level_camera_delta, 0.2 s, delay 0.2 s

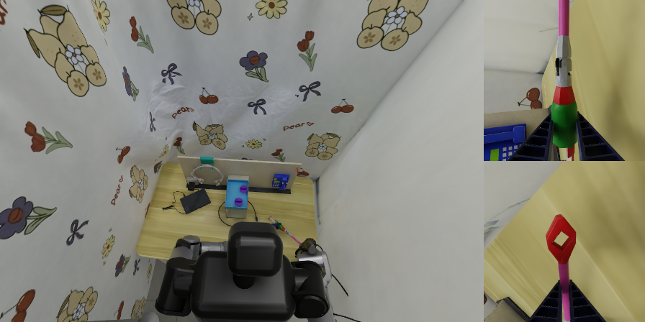R 348 1338 300, 16 91 39, -64 39 -66, 9. L 239 1353 408, 80 34 49, -19 92 -33, 26. Camera 1413, 2 85 52, 100 -2 0

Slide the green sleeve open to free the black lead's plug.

R495492512500500501491 L497492510499500500474
